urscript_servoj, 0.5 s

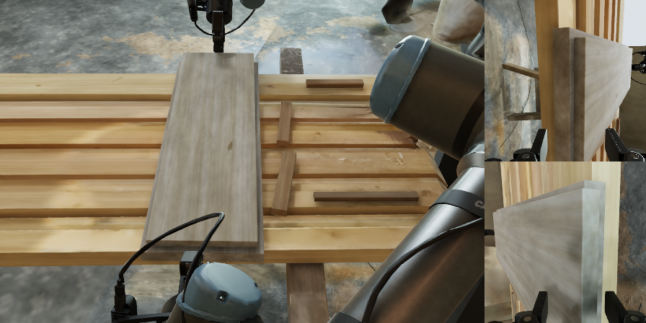R joints -78 -152 -54 -68 149 -4, 780 -41 59, -19 83 -52, 12 -50 -86, 55. L joints -34 -152 -44 -129 51 64, 609 678 69, 20 -88 -44, 10 -43 90, 56. Camera 441 1090 700, 17 -73 -66, -97 -24 1
servoj([-1.3568, -2.6487, -0.9475, -1.1852, 2.6072, -0.0717]) # right
rq_move(94) # right
servoj([-0.5880, -2.6464, -0.7673, -2.2459, 0.8875, 1.1252]) # left
rq_move(92) # left

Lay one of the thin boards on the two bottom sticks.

servoj([-1.3537, -2.6548, -0.9528, -1.1730, 2.6110, -0.0630]) # right
rq_move(254) # right
servoj([-0.5878, -2.6474, -0.7659, -2.2470, 0.8879, 1.1252]) # left
rq_move(93) # left
